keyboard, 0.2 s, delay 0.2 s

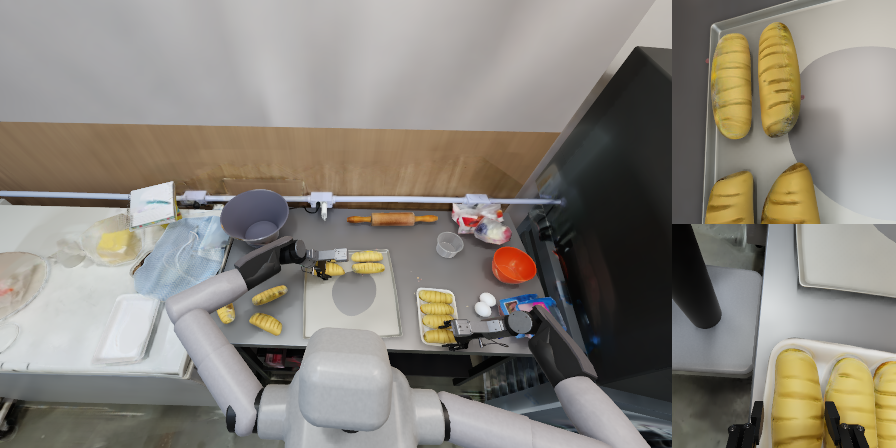R 366 972 293, -57 81 11, -2 -14 99, 50. L -31 985 559, 42 87 26, 0 29 -96, 58. Camera 1018, 0 78 62, 100 0 0

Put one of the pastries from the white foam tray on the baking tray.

R> f2 w1 x1 L> x2
